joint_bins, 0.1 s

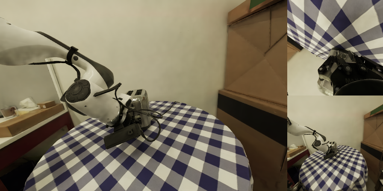R joints 39 72 -42 -103 152 151 -138, 655 -86 47, 65 -5 -76, -29 90 -31, 42. Camera 247 -313 336, 90 34 -27, 32 -94 -14

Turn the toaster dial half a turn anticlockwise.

118 122 132 126 112 120 141 145
